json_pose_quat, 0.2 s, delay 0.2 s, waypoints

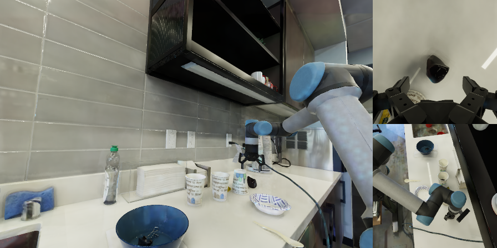R 636 -268 100, 0 0 -100, -77 -64 0, 85. Camera 104 584 288, 82 -56 8, -57 -82 5
{"arm": {"position": [0.636, -0.268, 0.100], "rotation": [0.001, 0.905, -0.425, 0.002], "gripper": 0.085}}

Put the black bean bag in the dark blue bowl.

{"arm": {"position": [0.636, -0.268, 0.060], "rotation": [0.001, 0.903, -0.429, 0.002]}}
